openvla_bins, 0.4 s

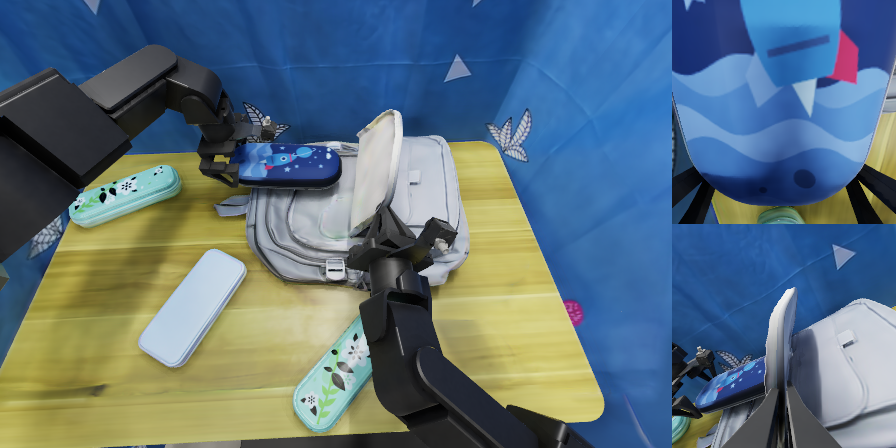R 71 -20 448, -2 -84 55, 88 25 41, 5. L -207 -123 625, 6 50 86, 0 87 -50, 94. Base. Camera 558, -1 -50 -87

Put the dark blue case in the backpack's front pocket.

128 128 128 128 127 128 0 162 128 133 128 129 139 138 128 128 128
